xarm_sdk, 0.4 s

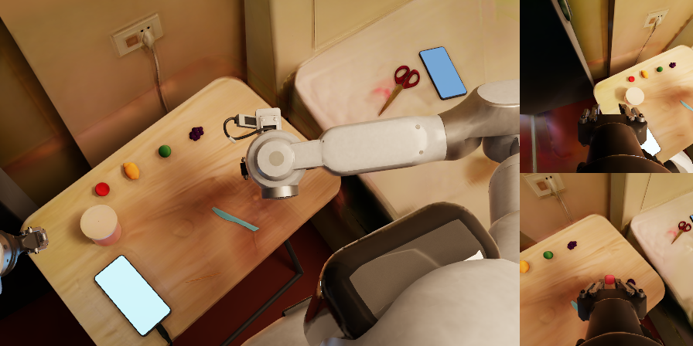R 469 -140 176, 39 -14 -91, -35 -94 0, 24. L 480 308 292, 41 -7 -91, -18 -98 0, 49. Camera 24 99 1187, 39 -20 -90, -47 -88 0
right.set_servo_cartesian([469.2, -140.4, 175.8, -179.8, -24.7, -20.4])
right.set_gripper_position(231)
left.set_servo_cartesian([480.1, 308.3, 292.1, -180.0, -24.8, -10.2])
left.set_gripper_position(467)

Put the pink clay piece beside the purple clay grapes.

right.set_servo_cartesian([561.3, -139.7, 178.6, -180.0, -24.8, -25.3])
right.set_gripper_position(0)
left.set_servo_cartesian([479.9, 308.3, 292.0, -179.9, -24.8, -10.2])
left.set_gripper_position(476)
